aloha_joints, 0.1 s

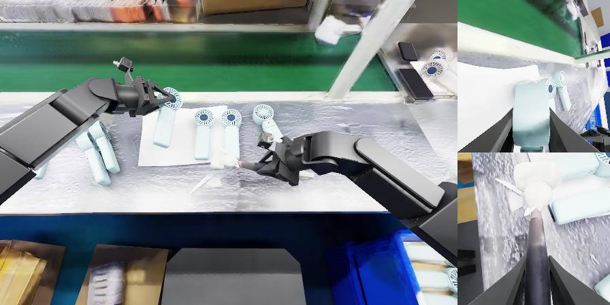R joints -21 34 45 -101 -39 34 52, 447 -62 70, 15 63 -77, 97 -23 0, 26. L joints 35 -44 -47 81 104 6 -38, 632 203 124, 48 -69 -55, -11 -66 74, 31. Torso joints 62. Base. Camera 217 26 549, 50 0 -87, 0 -100 0
[0.614, -0.759, -0.824, 1.415, 1.807, 0.098, -0.666, 0.31, -0.358, 0.588, 0.778, -1.762, -0.684, 0.595, 0.913, 0.26, 0.062, 0.000, 0.000, 0.000]

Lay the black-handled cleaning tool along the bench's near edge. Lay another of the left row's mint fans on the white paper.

[0.597, -0.693, -0.814, 1.280, 1.830, -0.056, -0.683, 0.00, -0.392, 0.501, 0.853, -1.760, -0.670, 0.646, 0.945, 0.00, 0.062, 0.000, 0.000, 0.000]
